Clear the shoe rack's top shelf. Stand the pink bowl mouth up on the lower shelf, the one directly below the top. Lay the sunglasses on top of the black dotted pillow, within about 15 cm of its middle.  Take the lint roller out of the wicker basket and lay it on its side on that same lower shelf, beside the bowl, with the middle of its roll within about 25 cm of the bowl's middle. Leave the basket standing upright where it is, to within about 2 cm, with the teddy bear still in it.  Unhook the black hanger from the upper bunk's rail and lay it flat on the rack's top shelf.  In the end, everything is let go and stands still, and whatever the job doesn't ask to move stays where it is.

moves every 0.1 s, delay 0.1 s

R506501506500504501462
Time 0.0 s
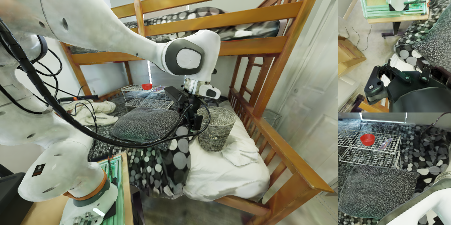C529 R512577341480598495468498595088e413489310

R512502513501509502462
R522503524501516503464
R531503533502522504474
R527502528501517504484
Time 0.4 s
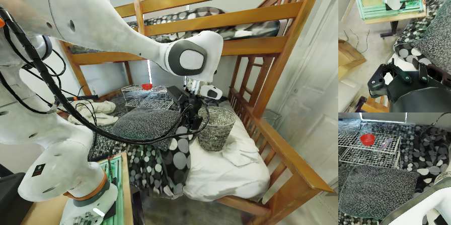C529 R516578345478598498479497598057e417489312

R529503530501518505493
R530503533502521506500
R523500527502517505500
R525500529501518506500
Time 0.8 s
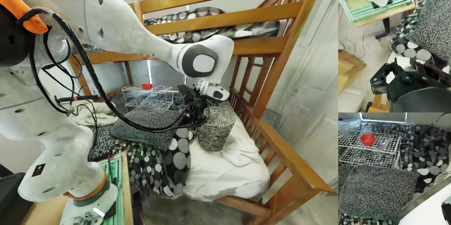C529 R525580354476597505498495600050e428491316

R527499531501521506500
R521498526501517506500
R524499529501518506500
R527500532502521507500
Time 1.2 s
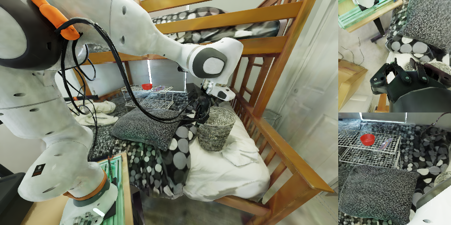C529 R531581360474596510514494599050e435493319

R521499527502517506500
R524500529501518506500
R527500532501521507500
R521499527501517506500
